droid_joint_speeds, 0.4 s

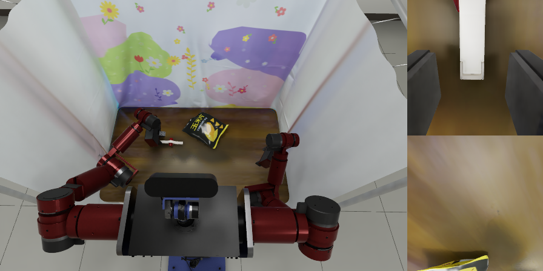R joints 134 -112 92 96 -7 -132 -54, 366 -344 143, 12 22 -97, -88 48 0, 78. L joints -128 -103 124 -56 -19 89 54, 501 211 51, 0 -18 -98, -100 1 0, 36. Camera -89 -49 1257, 46 1 -89, 2 -100 0

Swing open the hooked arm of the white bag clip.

[0.00, 0.00, 0.00, 0.00, 0.00, 0.00, 0.00, 0.00, 0.01, 0.01, 0.00, 0.05, 0.00, -0.06, 0.05, 0.55]
